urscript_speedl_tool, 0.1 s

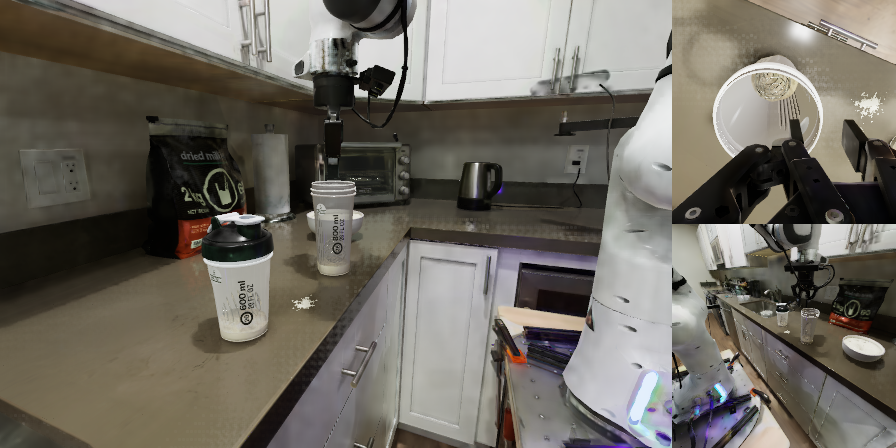R -5 46 630, -1 100 1, -1 1 -100, 35. Camera 261, 0 23 97, 100 0 0

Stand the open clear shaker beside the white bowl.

speedl(in_tool([0.001, 0.007, 0.066, 0.00, 0.00, 0.00]), a=5)
rq_move(154)
